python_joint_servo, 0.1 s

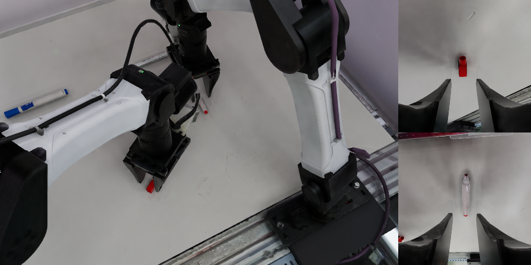R joints 12 118 85 -58 -1 17, 338 -220 39, -1 0 -100, -8 -100 0, 33. L joints -61 129 102 -64 0 -5, 193 -40 40, 0 1 -100, -82 -57 0, 34. Camera -110 6 718, 45 -23 -86, -46 -89 0
right.servo_j([0.212, 2.064, 1.488, -1.008, -0.011, 0.295])
right.gripper.move(0.033)
left.servo_j([-1.059, 2.253, 1.778, -1.109, -0.007, -0.088])
left.gripper.move(0.034)

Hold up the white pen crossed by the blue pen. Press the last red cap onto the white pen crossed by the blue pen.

right.servo_j([0.211, 2.083, 1.474, -0.980, -0.011, 0.298])
left.servo_j([-1.058, 2.257, 1.744, -1.064, -0.007, -0.083])
left.gripper.move(0.033)
